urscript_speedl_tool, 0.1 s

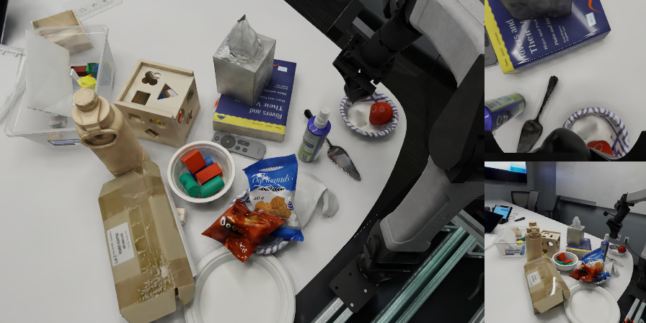R 263 546 450, -29 94 19, 56 0 83, 54. Camera 701, 0 89 45, 100 0 0

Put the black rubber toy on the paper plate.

speedl(in_tool([0.001, -0.132, -0.059, 0.06, -0.02, -0.20]), a=5)
rq_move(117)
